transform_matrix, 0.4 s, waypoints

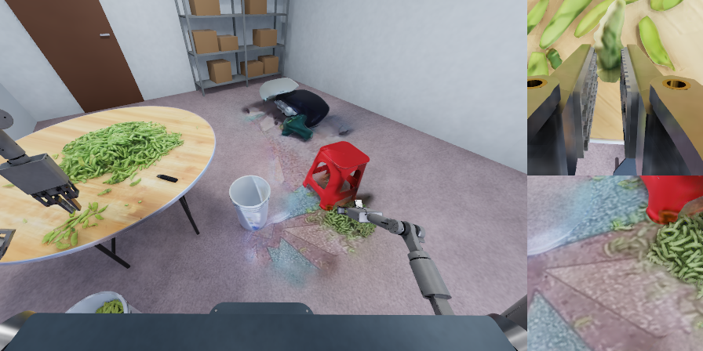R 595 -425 624, 72 2 -69, 1 -100 -2, 81. L 427 659 849, -7 -4 -100, 52 -85 0, 11. Base. Camera 60 1 1371, 72 -1 -70, 0 -100 1
right matrix: 0.691 0.012 0.722 0.595 -0.005 -1.000 0.021 -0.425 0.722 -0.018 -0.691 0.624; gripper: 0.081
left matrix: 0.852 0.519 -0.070 0.427 0.517 -0.855 -0.043 0.659 -0.082 0.000 -0.997 0.849; gripper: 0.011
base: 0.000 0.000 0.000

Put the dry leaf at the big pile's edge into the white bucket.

left matrix: 0.756 0.646 -0.103 0.291 0.640 -0.763 -0.089 0.693 -0.136 0.002 -0.991 0.849; gripper: 0.013
